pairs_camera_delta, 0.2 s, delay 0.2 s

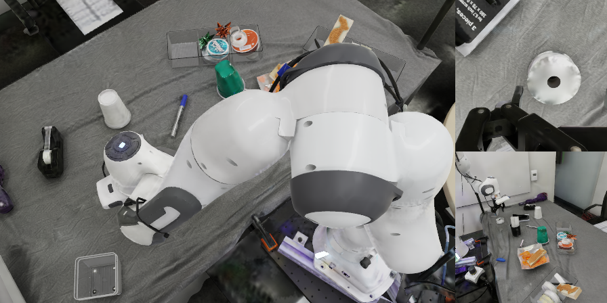R -202 161 984, -2 49 87, 91 37 -18, 84. Camera 1055, -1 -45 -89

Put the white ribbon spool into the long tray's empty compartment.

position x=+3 y=-3 z=+14 rotation rx=+2.8 ry=-0.5 rz=-5.0 grip=-1
